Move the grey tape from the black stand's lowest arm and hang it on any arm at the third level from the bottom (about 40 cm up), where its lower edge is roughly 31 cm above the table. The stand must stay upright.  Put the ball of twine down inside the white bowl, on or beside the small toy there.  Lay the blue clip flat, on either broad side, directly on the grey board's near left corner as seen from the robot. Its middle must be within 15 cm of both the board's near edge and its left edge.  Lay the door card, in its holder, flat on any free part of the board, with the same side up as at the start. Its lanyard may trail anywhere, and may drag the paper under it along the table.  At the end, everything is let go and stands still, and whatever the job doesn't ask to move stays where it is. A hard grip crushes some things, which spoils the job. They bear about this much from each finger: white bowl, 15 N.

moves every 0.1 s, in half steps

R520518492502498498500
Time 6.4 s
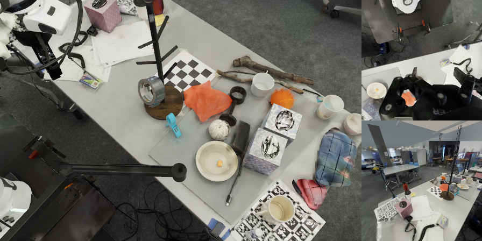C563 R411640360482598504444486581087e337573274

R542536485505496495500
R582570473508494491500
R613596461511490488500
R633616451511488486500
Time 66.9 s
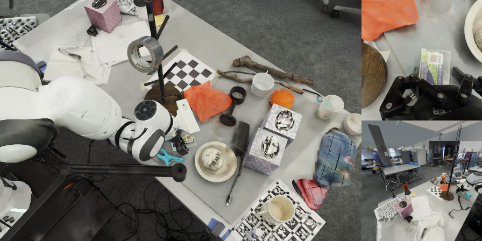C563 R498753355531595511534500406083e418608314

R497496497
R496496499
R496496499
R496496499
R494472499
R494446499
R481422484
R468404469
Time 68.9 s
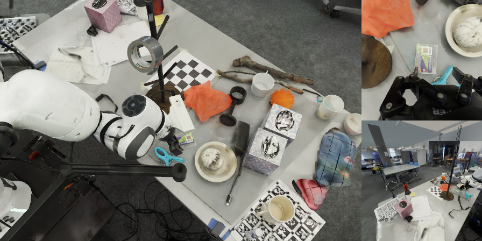C563 R493737349531595511534499406083e409594306

hold
hold
hold
hold
hold
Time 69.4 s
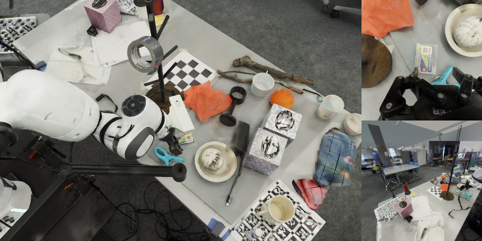C563 R493737349531595510534499406083e409594306

hold
hold
hold
hold
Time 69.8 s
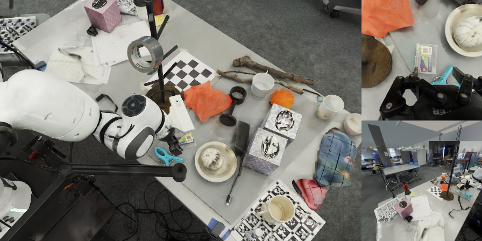C563 R493737349531595511534499406083e409594306

hold
hold
hold
hold
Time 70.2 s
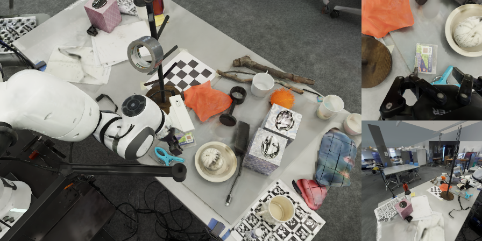C563 R493737349531595511534499406083e409594306

hold
hold
hold
hold
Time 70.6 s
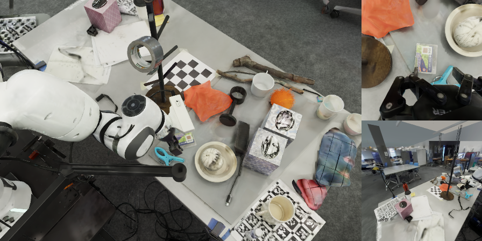C563 R493737349531595511534499406083e409594306

done
